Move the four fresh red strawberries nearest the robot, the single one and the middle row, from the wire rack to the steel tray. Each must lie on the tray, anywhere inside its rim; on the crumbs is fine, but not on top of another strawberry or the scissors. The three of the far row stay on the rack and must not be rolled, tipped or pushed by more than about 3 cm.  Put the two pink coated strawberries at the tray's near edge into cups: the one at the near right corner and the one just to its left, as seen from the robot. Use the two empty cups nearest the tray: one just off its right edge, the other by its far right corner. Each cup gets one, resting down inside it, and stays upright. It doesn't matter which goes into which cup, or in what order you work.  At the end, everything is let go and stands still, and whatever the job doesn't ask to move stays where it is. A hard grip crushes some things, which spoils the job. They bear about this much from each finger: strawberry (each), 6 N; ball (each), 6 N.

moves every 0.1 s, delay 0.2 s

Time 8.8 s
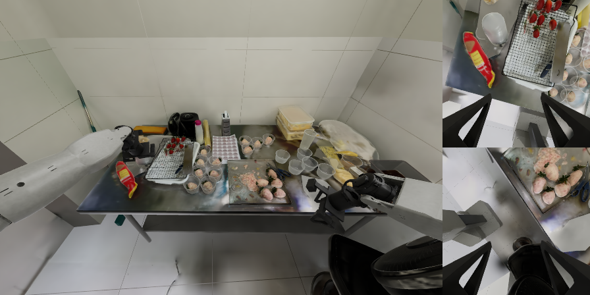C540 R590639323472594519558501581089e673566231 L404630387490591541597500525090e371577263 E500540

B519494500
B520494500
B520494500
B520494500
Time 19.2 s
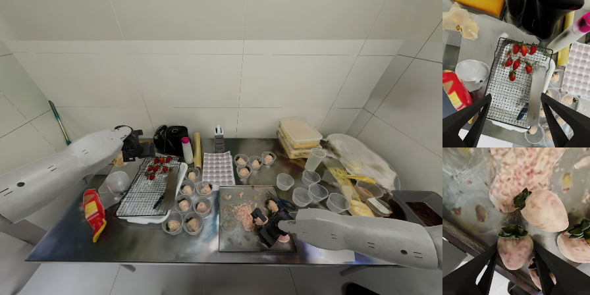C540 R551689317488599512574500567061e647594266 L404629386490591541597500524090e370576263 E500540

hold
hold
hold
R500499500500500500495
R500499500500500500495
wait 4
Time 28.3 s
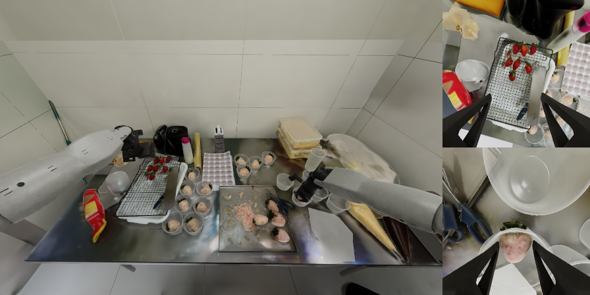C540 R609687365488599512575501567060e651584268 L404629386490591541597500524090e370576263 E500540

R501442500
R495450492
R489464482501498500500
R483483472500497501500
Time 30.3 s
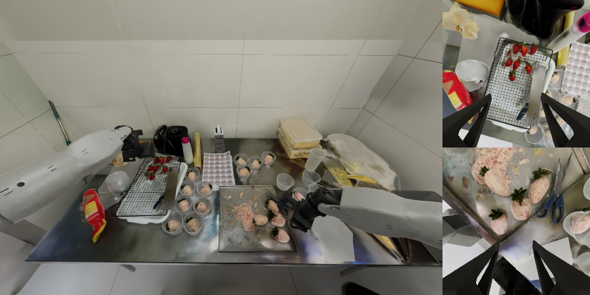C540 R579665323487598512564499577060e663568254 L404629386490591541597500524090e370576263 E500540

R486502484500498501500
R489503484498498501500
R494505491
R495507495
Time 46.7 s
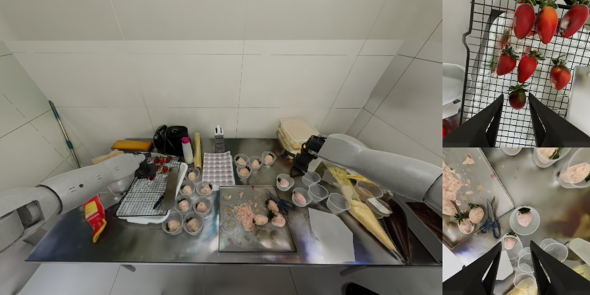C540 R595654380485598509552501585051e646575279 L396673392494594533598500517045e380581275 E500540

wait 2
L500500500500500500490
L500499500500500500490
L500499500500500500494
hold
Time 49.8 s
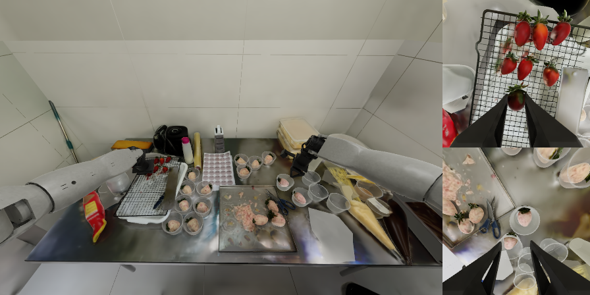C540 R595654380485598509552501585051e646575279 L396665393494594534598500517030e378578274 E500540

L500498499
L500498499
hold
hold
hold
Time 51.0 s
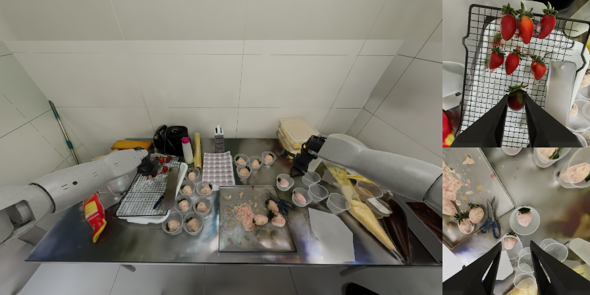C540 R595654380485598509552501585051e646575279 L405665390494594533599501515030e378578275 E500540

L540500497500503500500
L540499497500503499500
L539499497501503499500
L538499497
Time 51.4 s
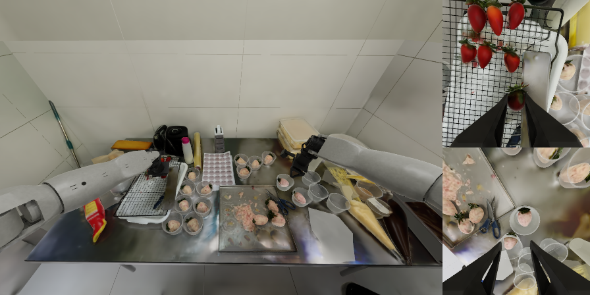C540 R595654380485598509552501585051e646575279 L419666389495594533599501512030e380580277 E500540

L539500497500503500500
L540500497500503499500
L540499497500503499500
L540499496
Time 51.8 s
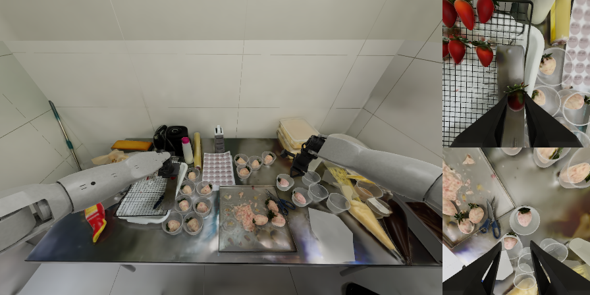C540 R595654380485598509552501585051e646575279 L433666387496594534600501509030e383581280 E500540

L539500497501503500500
L540499497501503499500
L540499496500503499500
L539500496500503500500
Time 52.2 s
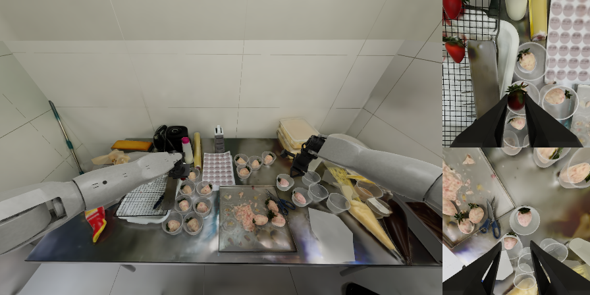C540 R595654380485598509552501585051e646575279 L448666385498594534600500505030e388583283 E500540

L540500497
L541500497500503499500
L541500496500503499500
L539500496
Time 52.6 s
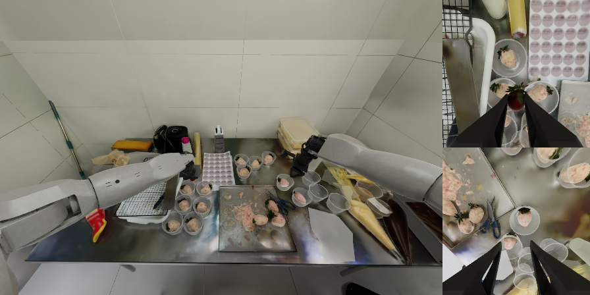C540 R595654380485598509552501585051e646575279 L462666384499594534600501502030e393585287 E500540

L539500496500502500500
L541500495500503499500
L541499496500503499500
L540500495500503499500
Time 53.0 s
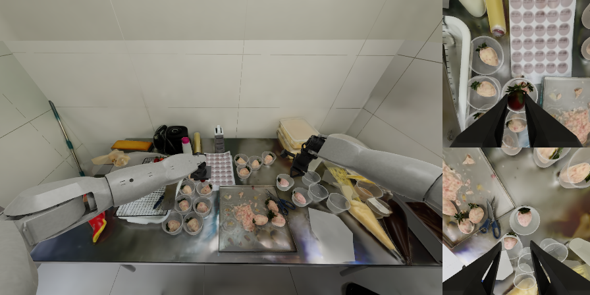C540 R595654380485598509552501585051e646575279 L476666382500594534600501499030e400588292 E500540

L540500496500503500500
L539500496500503500500
L540500496
L539500496501502499500
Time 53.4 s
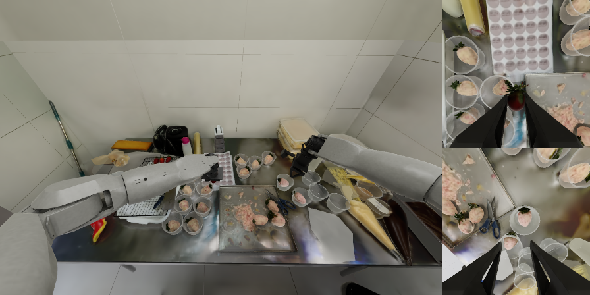C540 R595654380485598509552501585051e646575279 L491665380502594534600500495030e407590296 E500540

L537500497501503500500
L538498498
L539494501501502500500
L540491502
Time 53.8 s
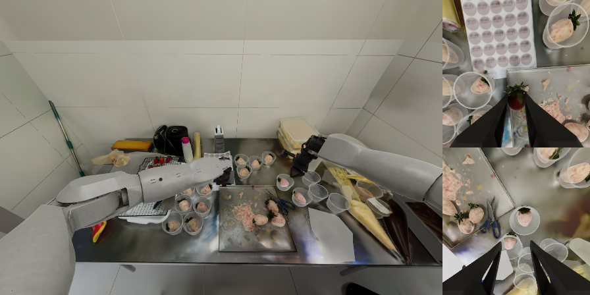C540 R595654380485598509552501585051e646575279 L505668376503594533600499491030e416591300 E500540

L539495499501503500500
L539493501501503499500
L538499499501504500500
L537504498501504500500
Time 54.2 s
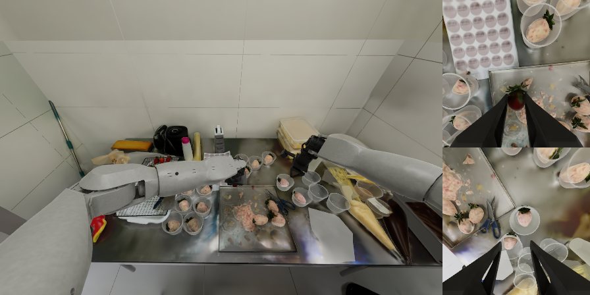C540 R595654380485598509552501585051e646575279 L520667375505594533599499488030e426587306 E500540

L536511496
L534517496
L527526496e528529492
L520532496e524535487
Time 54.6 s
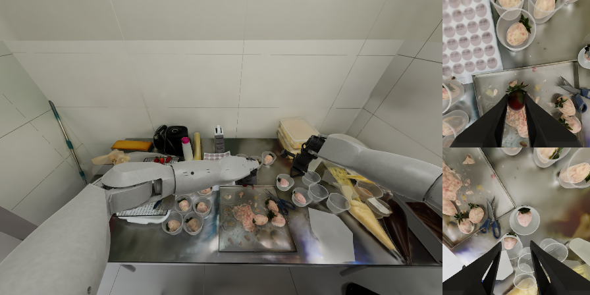C540 R595654380485598509552501585051e646575279 L533668375506594535599500485030e437589308 E500540

L511527493
L504524495
L501522499
L500518504e508516491
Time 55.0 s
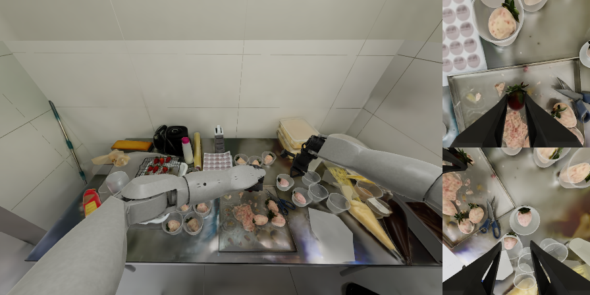C540 R595654380485598509552501585051e646575279 L540679373506594534599500484030e445599305 E500540

L503512502e507516491
L504511499
L502514495
L501513497
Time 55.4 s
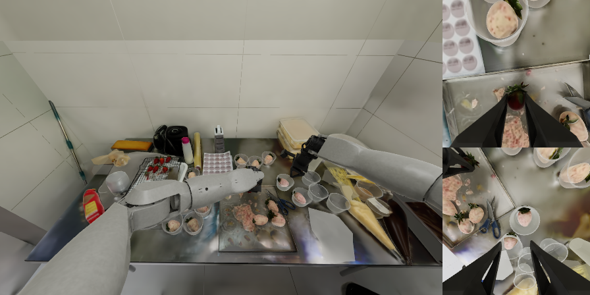C540 R595654380485598509552501585051e646575279 L540683376506593535599499485030e447603303 E500540

L501508500
L501507501
L502506501
L501506501
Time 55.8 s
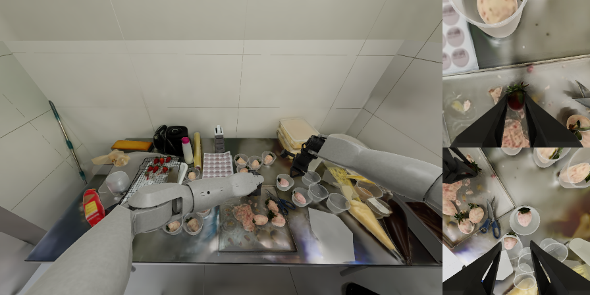C540 R595654380485598509552501585051e646575279 L540688374506594534599500485030e448605302 E500540

L501505499
L501502499e501505496
hold
hold
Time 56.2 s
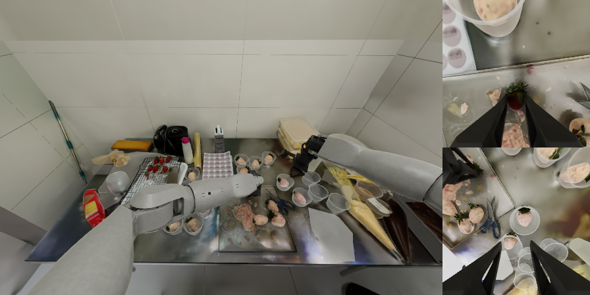C540 R595654380485598509552501585051e646575279 L540690374505594534599500485030e449606302 E500540

hold
hold
hold
hold
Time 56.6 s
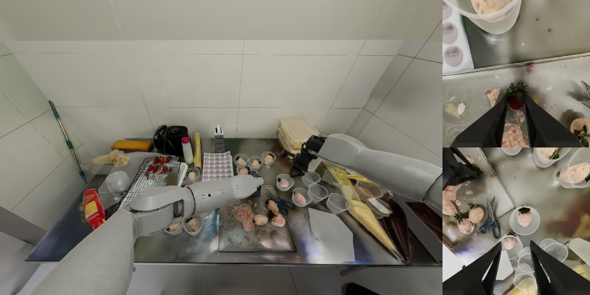C540 R595654380485598509552501585051e646575279 L540691374506594534599499485030e449607301 E500540

L500499500500500500516
L500499500500500500516
L500499501500500500510
hold
hold
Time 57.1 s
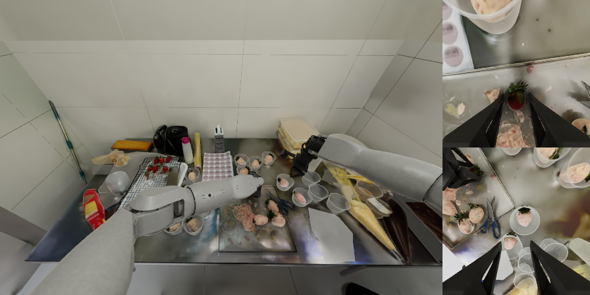C540 R595654380485598509552501585051e646575279 L540691374506594534599499485045e449607301 E500540

hold
L493486501
L486472503
L476458506
L467448513
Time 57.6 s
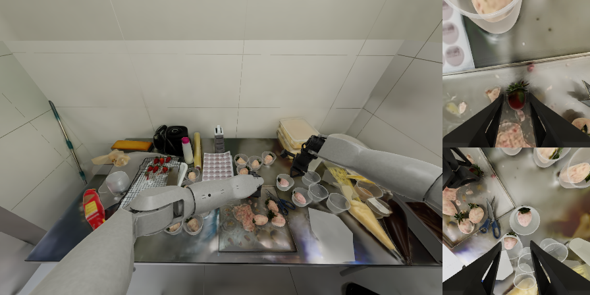C540 R595654380485598509552501585051e646575279 L540689372506594533599500484045e447606301 E500540

L466452514
L469458514
L469469510
L470475508
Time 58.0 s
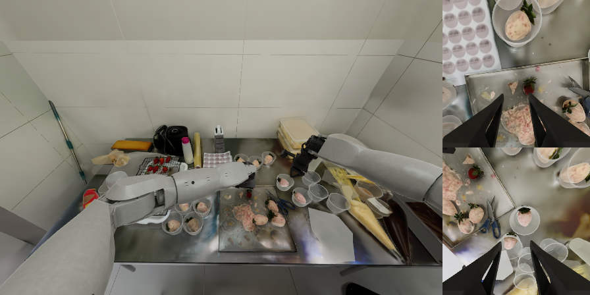C540 R595654380485598509552501585051e646575279 L529672376506594533599499485045e435597304 E500540

L467483505
L463486506499498500500
L460489508
L461492507500497500500
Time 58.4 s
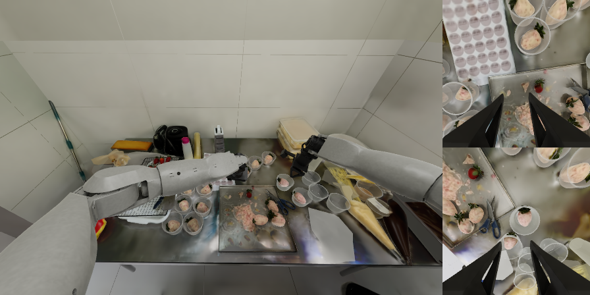C540 R595654380485598509552501585051e646575279 L519663379506594534599499485045e426589305 E500540

L462493507
L463493508e476498488
L462494508500498500500e477498488
L462496507
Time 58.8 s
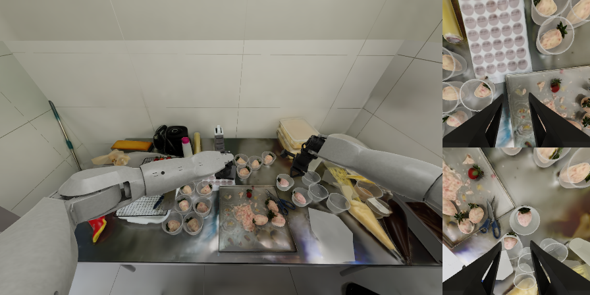C540 R595654380485598509552501585051e646575279 L504662381504594533599500487045e416587302 E500540

L462497505500498500500
L461498504
L461497505500498500500
L461497506
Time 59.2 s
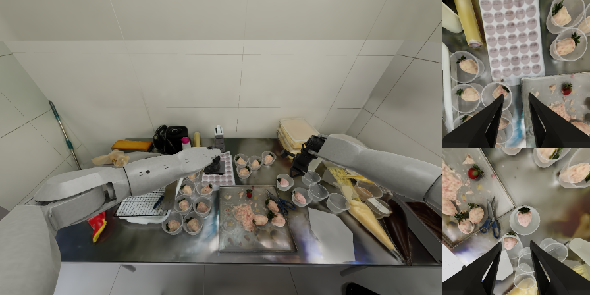C540 R595654380485598509552501585051e646575279 L491659385504594535599499489045e408585298 E500540

L462497506500498500500
L462496506
L462494507500498500500
L460494508500497500500
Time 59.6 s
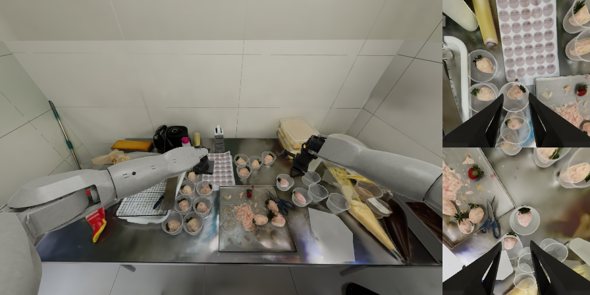C540 R595654380485598509552501585051e646575279 L477659387504594534600499491045e400584294 E500540

L459495508500497500500
L460495507
L460495507500498500500
L460495508501497500500
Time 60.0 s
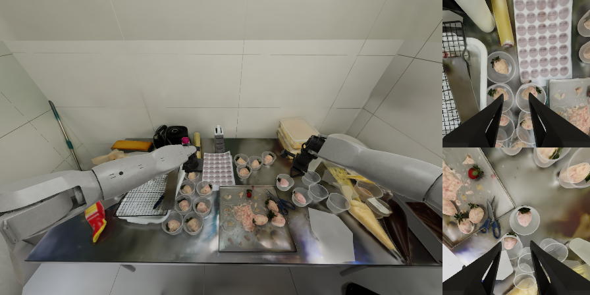C540 R595654380485598509552501585051e646575279 L463658389503594534600499493045e394581290 E500540

L460495508
L461495507500498501500
L461494507500497501500
L462494508
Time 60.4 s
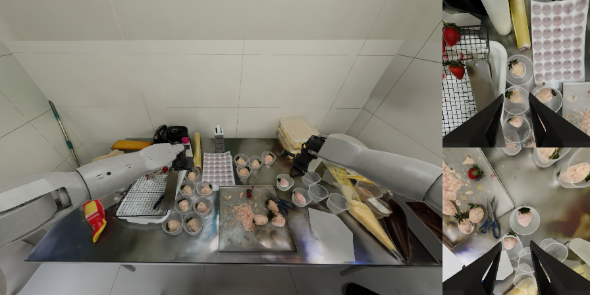C540 R595654380485598509552501585051e646575279 L449657392503594534600499495045e389579287 E500540

L462495507
L460495507500498500500
L460495506
L461495506500497500500
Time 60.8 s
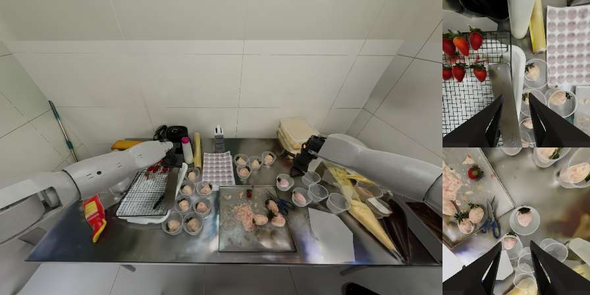C540 R595654380485598509552501585051e646575279 L436656395502594534600499496045e386577284 E500540

L474497504
L478499504
L480500504
L481501504500499500500
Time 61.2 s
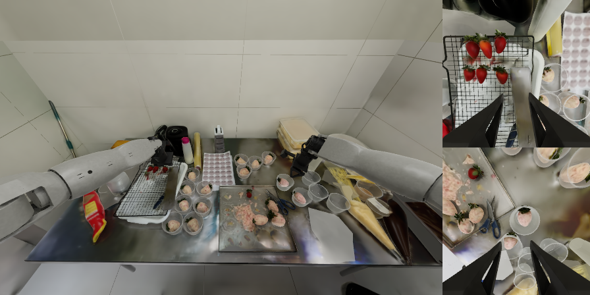C540 R595654380485598509552501585051e646575279 L422655398500594534600500500045e383576282 E500540

L484500504
L491503504
L494505504
L494507504
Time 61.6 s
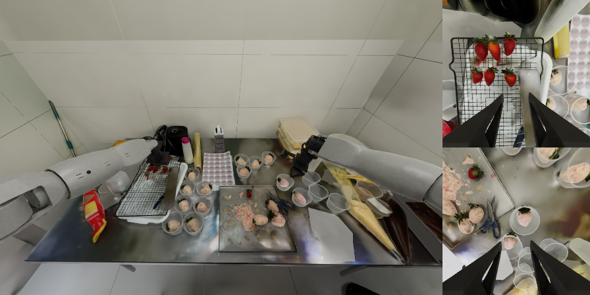C540 R595654380485598509552501585051e646575279 L417656399500594534600500500045e383576282 E500540

L498507503
L498506503
L498505503
L496505503
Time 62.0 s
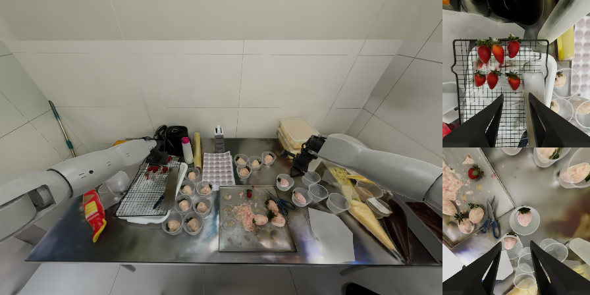C540 R595654380485598509552501585051e646575279 L415657401500594535600500500045e384576283 E500540

L498504502
L499503500
hold
hold
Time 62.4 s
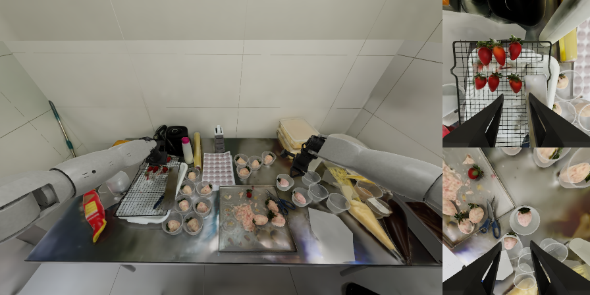C540 R595654380485598509552501585051e646575279 L413659402500594535600500500045e385576284 E500540

hold
L499510501500496500500
L499519503500492500500
L500523503499492500500
L504521503499496499500
